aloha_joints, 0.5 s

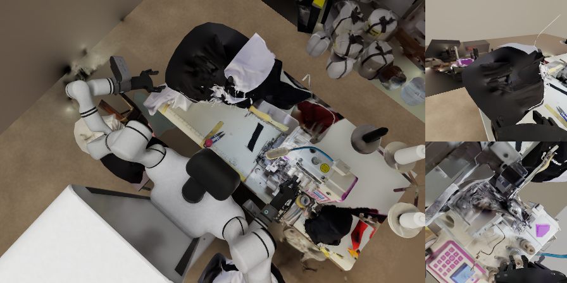R joints -27 91 -160 -102 66 -66 173, 287 -245 208, 100 0 0, 0 74 67, 19. L joints 18 -102 22 99 91 108 -120, 234 420 229, 76 -32 -57, -38 -92 1, 64. Camera 3 -71 1375, 16 14 -98, 66 -75 0
[0.322, -1.774, 0.378, 1.722, 1.589, 1.882, -2.096, 1.00, -0.464, 1.580, -2.799, -1.786, 1.153, -1.160, 3.024, 0.30]

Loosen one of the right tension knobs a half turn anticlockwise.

[0.322, -1.774, 0.378, 1.722, 1.589, 1.882, -2.096, 1.00, -0.478, 1.583, -2.784, -1.790, 1.139, -1.144, 3.075, 0.54]
